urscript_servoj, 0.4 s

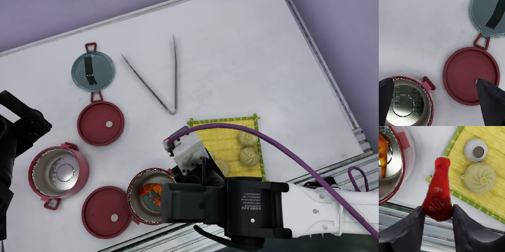R joints 68 87 79 -62 23 48, 159 -26 186, 48 15 -87, 27 -96 -1, 27. L joints -7 77 74 -31 -15 -17, 392 292 263, 81 16 -57, 26 -96 9, 82. Camera 156 -4 755, 22 -8 -97, -34 -94 0
servoj([1.1855, 1.5163, 1.3814, -1.0788, 0.4098, 0.8395]) # right
rq_move(172) # right
servoj([-0.1188, 1.3460, 1.2864, -0.5497, -0.2552, -0.2946]) # left
rq_move(0) # left

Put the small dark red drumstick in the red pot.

servoj([1.2280, 2.0817, 2.0181, -1.2725, 0.3073, 0.8637]) # right
rq_move(230) # right
